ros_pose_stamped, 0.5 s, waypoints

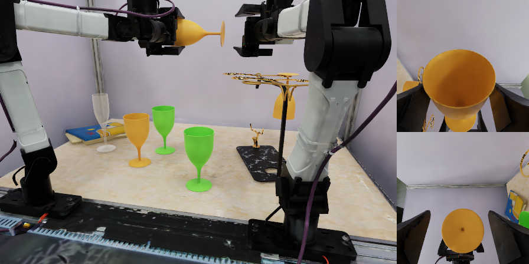R 414 -138 424, 92 39 -2, -2 -1 -100, 86. L 395 52 421, 100 0 -1, 1 -1 100, 80. Camera -473 -203 403, 92 20 -33, 22 -98 0
right_pose: {position: {x: 0.4144, y: -0.1380, z: 0.4238}, orientation: {x: -0.596, y: 0.394, z: -0.385, w: 0.585}}
right_gripper: {position: 0.0861}
left_pose: {position: {x: 0.3949, y: 0.0517, z: 0.4214}, orientation: {x: 0.504, y: 0.499, z: 0.499, w: 0.498}}
left_gripper: {position: 0.0805}

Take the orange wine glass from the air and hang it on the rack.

right_pose: {position: {x: 0.4146, y: -0.1383, z: 0.4238}, orientation: {x: -0.595, y: 0.394, z: -0.385, w: 0.585}}
right_gripper: {position: 0.0868}
left_pose: {position: {x: 0.3948, y: 0.0521, z: 0.4245}, orientation: {x: 0.505, y: 0.496, z: 0.499, w: 0.499}}
left_gripper: {position: 0.0693}
